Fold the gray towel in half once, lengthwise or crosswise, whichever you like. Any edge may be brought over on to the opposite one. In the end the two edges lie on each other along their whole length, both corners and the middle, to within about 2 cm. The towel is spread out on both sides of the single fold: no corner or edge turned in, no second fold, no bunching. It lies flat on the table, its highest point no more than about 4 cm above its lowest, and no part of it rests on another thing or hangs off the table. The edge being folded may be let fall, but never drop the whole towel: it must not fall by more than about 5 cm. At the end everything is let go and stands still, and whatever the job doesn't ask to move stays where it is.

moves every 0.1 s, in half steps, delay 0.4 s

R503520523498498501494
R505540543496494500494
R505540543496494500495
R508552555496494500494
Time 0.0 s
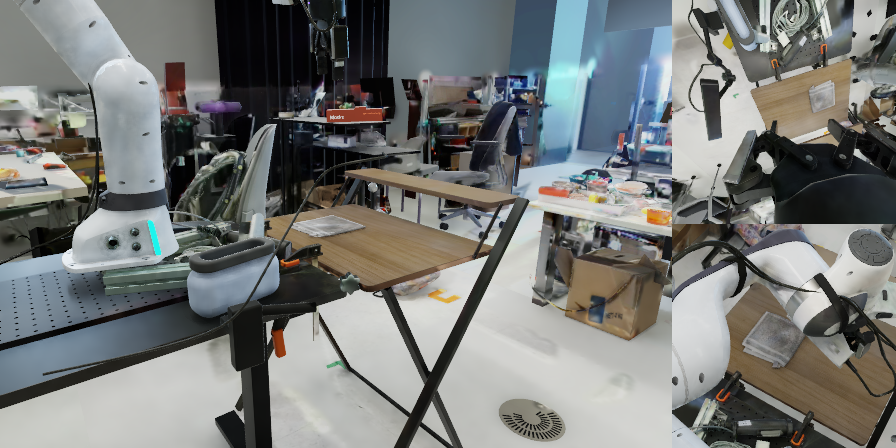C516 R497490503503598520463483591088e377417462

R511556561496496500494
R513562566496498500495
R512568573496498500495
R512570575496496500495
R512570573497496499495
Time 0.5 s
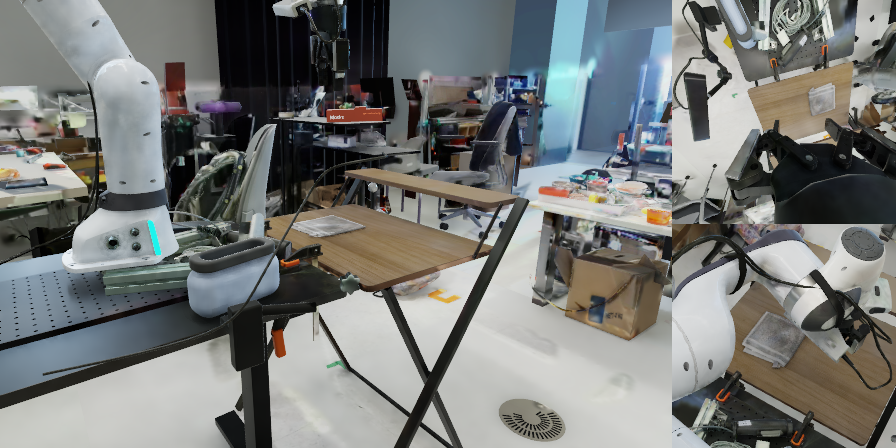C516 R497496509502598517459485590078e381416463

R512570573497496499494
R512572573497498499494
R511570571497498499494
R511574571497498499494
R510576570497496499495
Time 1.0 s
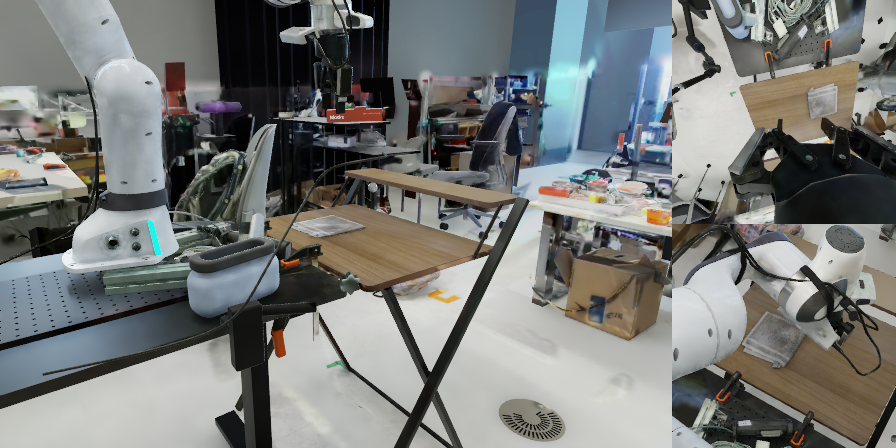C516 R498508521501599513455488589071e389414468

R511574567498496501495
R511576567496496502494
R514578568496498502494
R516574567496498500494
R518576568497498499495
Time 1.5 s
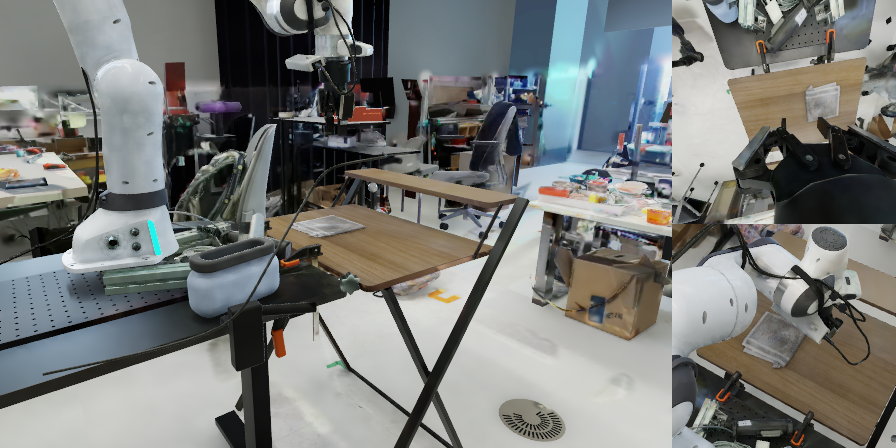C516 R500522533501599510452492587059e399413476

R518578568497496499495
R519578566496496500495
R518580564496496500494
R520582563496496500494
R521582560496496500494
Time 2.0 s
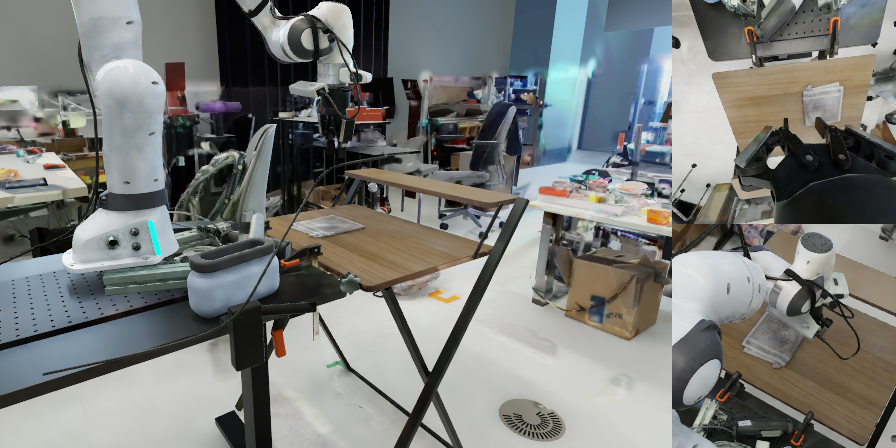C516 R500535543500600507449494586052e409414484

R520586557496496500494
R521588554496496500494
R520588552495496498494
R520590548495496498500
R519586544495496498500
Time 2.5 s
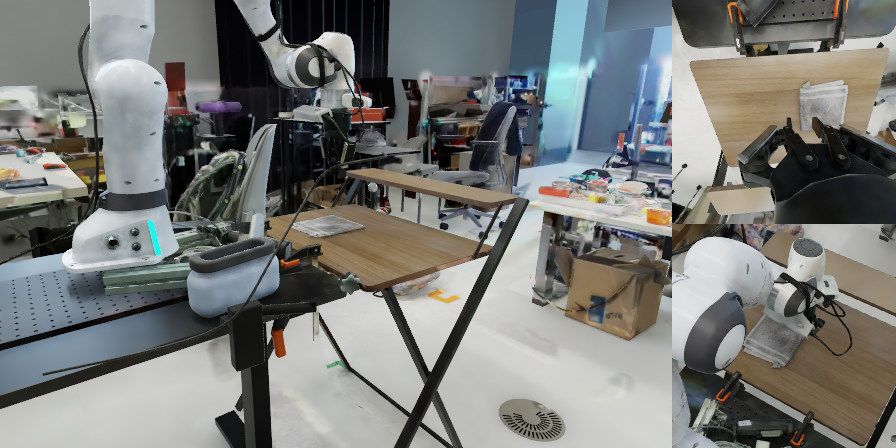C516 R501551554499600504445496583042e421418495

R518578538495496498500
R518566532495498498500
R516554528
R514544522
R514534518
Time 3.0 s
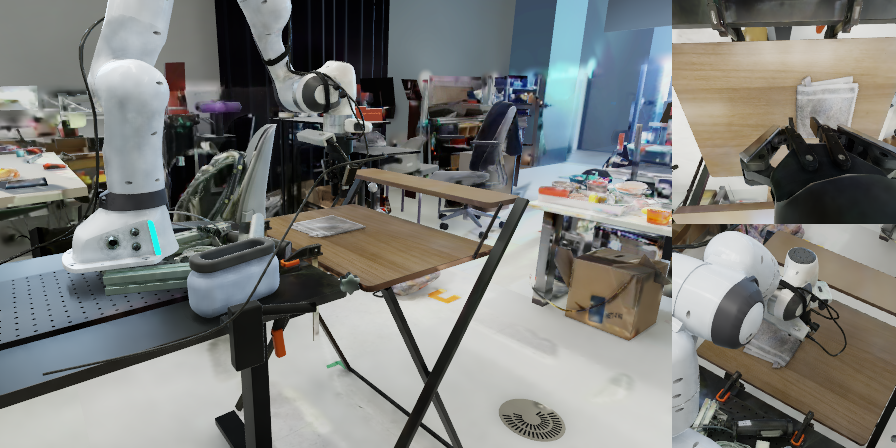C516 R502567561499600501442498581035e431425506

R513528516
R513522514
R510520513
R508520514
R508522514
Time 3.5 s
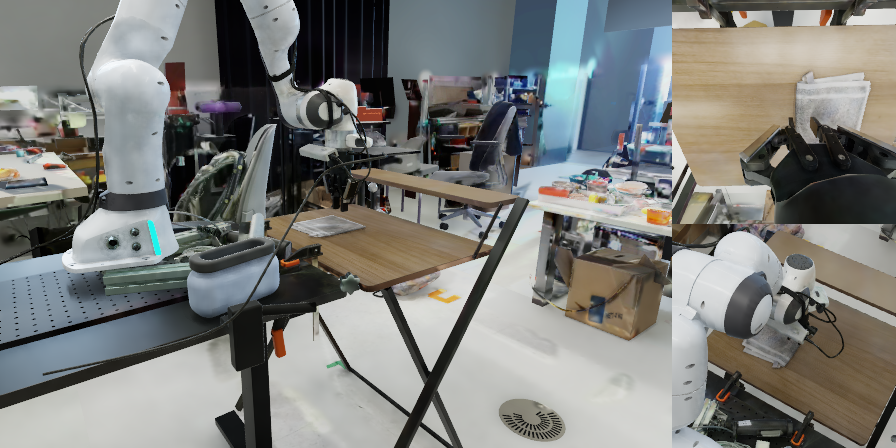C516 R503577564498600499441500581035e437431512

R507516512
R507512512
R507506510
R507502510
R506500508
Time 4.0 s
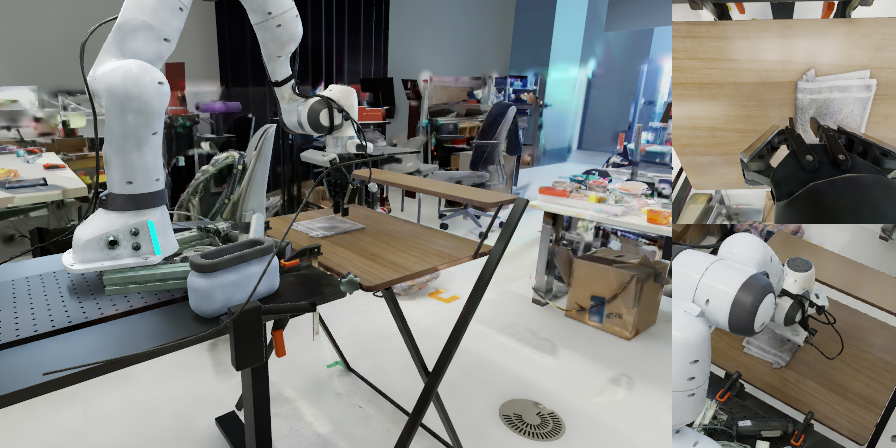C516 R503580565498600499441500581035e438433513

R506500508
R505500507
R503502503
hold
hold
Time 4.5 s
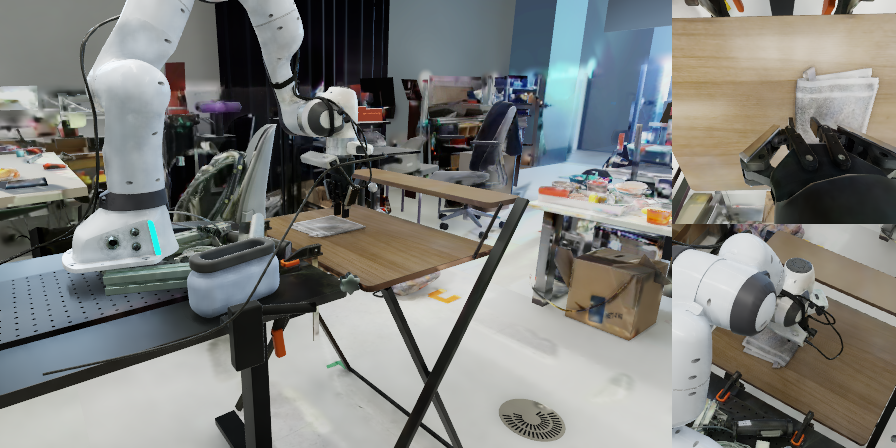C516 R504581566499600499441500581035e439434514

hold
hold
hold
hold
R501520502
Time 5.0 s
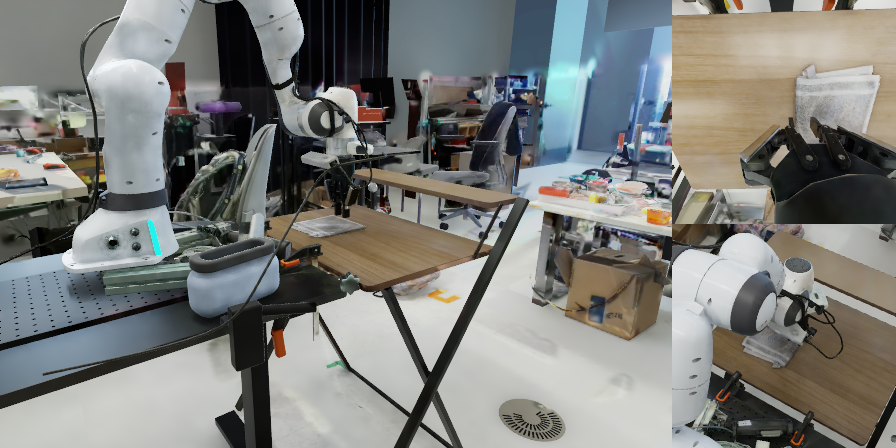C516 R504581566500600499441500581035e440434515

R501538502
R501540502
R502546504
R502542506
R505538507
R505532507
R502522506
R502518506
R502516504
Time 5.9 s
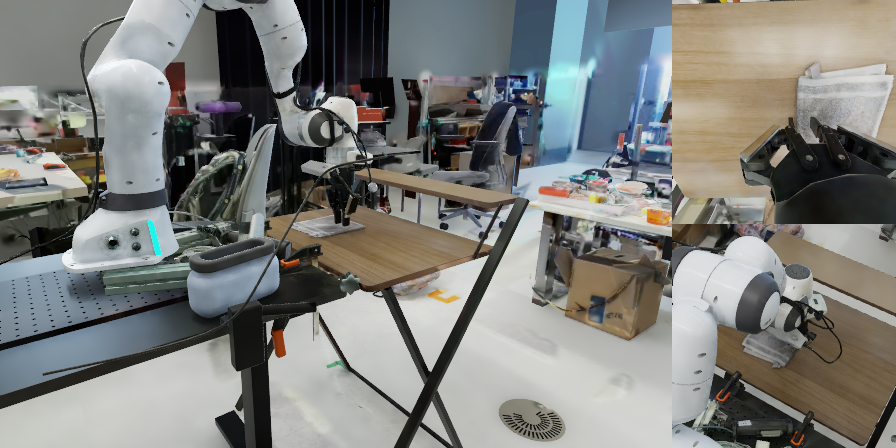C516 R504588566500600499441501581035e442438517

R501518502
R501520502
R501518502
R501514502501500502464
R501514502501500502464
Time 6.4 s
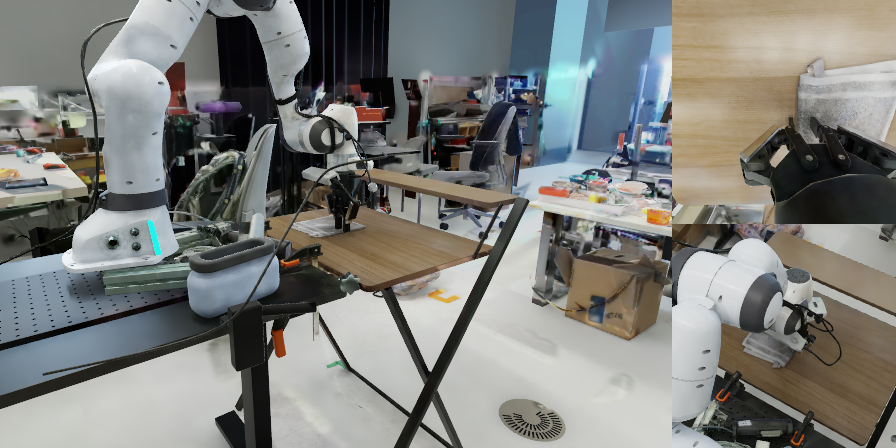C516 R504592567500600499441501581035e444441519

R500514500501500502466
R498516494501500502477
R495516493501500502486
R493516494501500502490
R493514494499500503490
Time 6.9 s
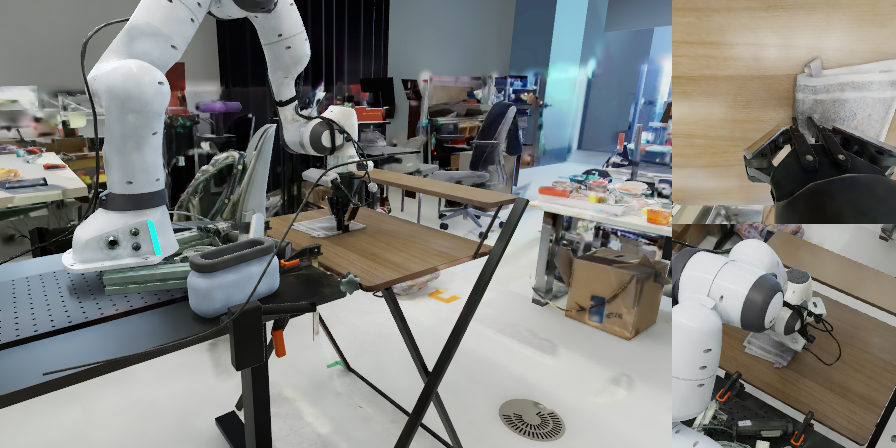C516 R505593568500600499441501581018e445441519

R493514494499500503491
R494514496
R494514496
R494514496
R493514494
R494514496
R494514496
R494514496
R494514496
R494514496
R494514496
R494514496
R494514496
R494514496
R494514496
R494514496
R494514496
R494514496
R494478496
R492444497
R485412506496498500491
R476384515492500497491
R459368532483500492491
R444364543477500488491
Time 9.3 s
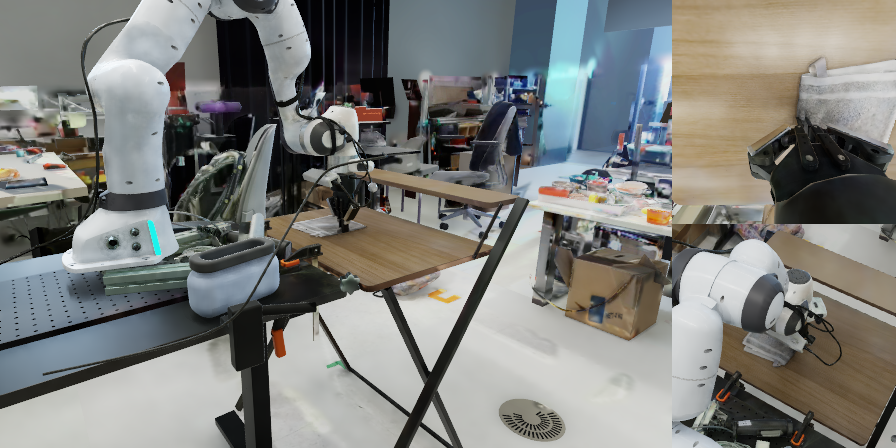C516 R505593568500600500441501581009e444441519

R432386551473500483491
R431408553470502480491
R443432544471504482491
R450456545471504482491
R455472547470504480491
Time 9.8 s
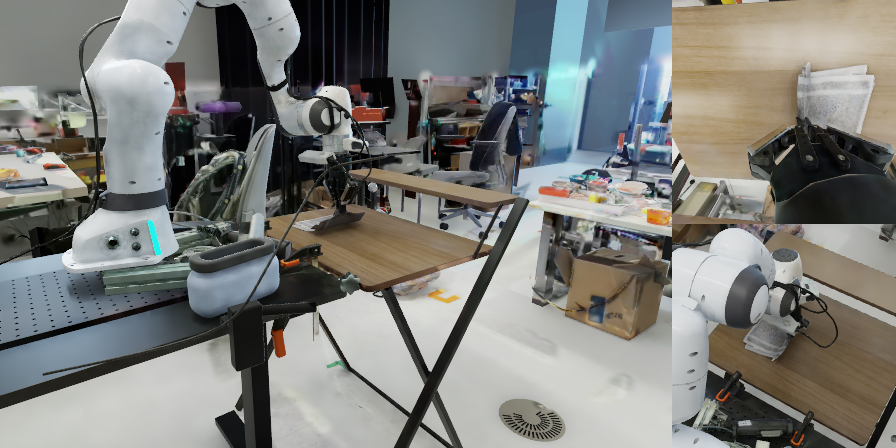C516 R503580573504600495440506580009e437435519

R465484545472504481491
R465504550469504478491
R468520553466504477491
R479520544470502480491
R483530542472502479491
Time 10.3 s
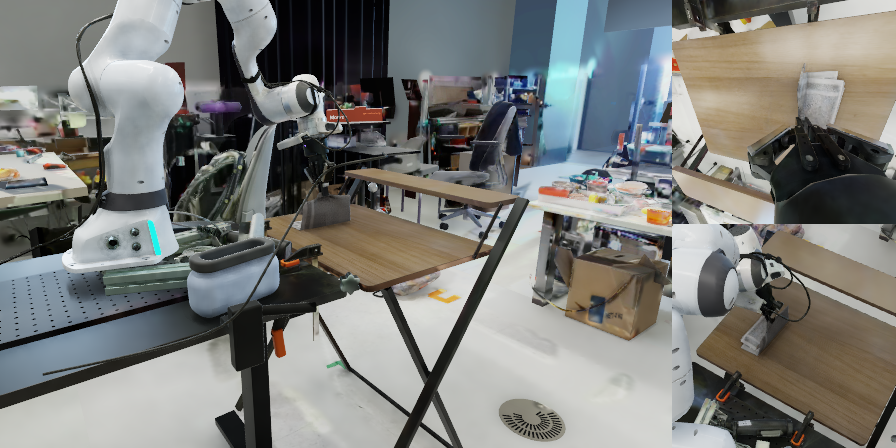C516 R490570586517596478442528577009e424433526

R489536540471502478491
R489532540471504478491
R486526543474502479491
R493512535480502483491
R497506529486502487491
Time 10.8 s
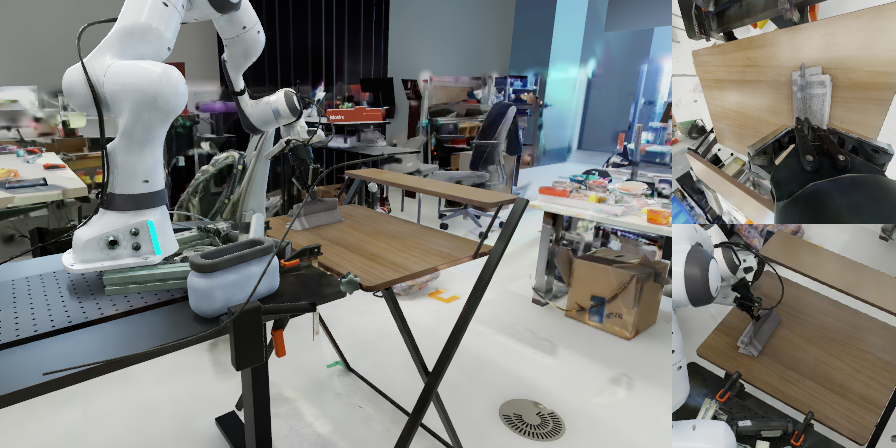C516 R481576595527589463446546571009e419442537

R501500523489502489491
R503498518491504493491
R504494514491502495491
R500494511493502494491
R497494508494502496491
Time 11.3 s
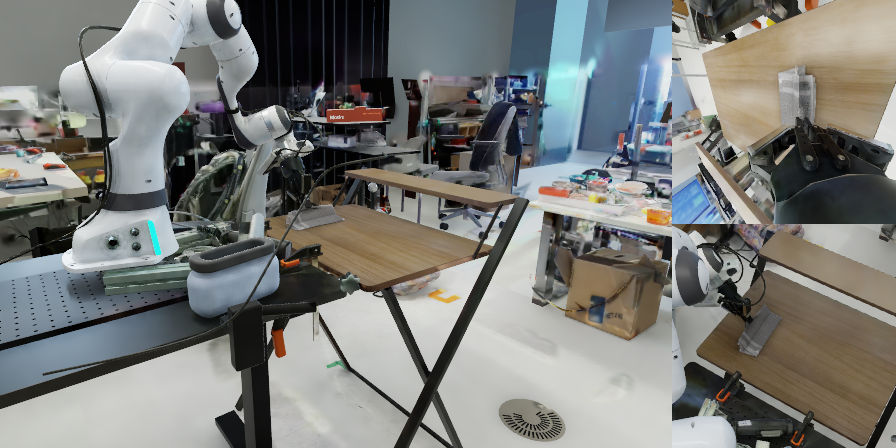C516 R477584602534582453451558565009e416453548

R496496506494502496491
R496494506495504498491
R496496506497504497491
R495490504
R494486502
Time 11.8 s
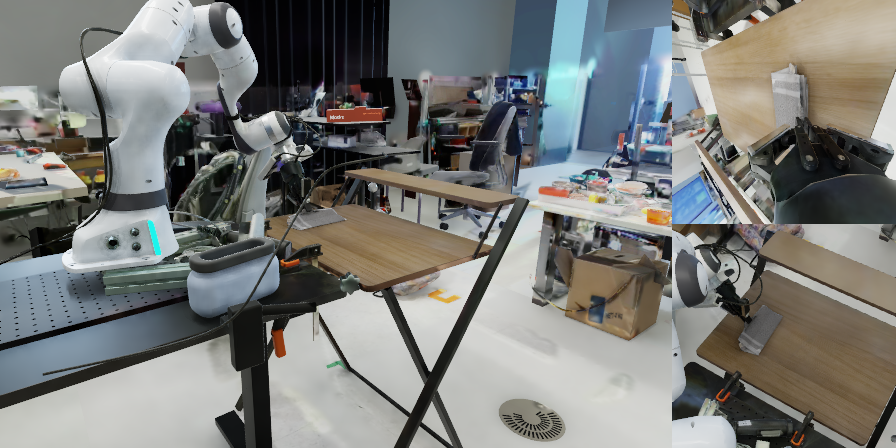C516 R477588604536580452452560564009e415458550

R494482502
R494478502
R496478500
R496480500
R495484498
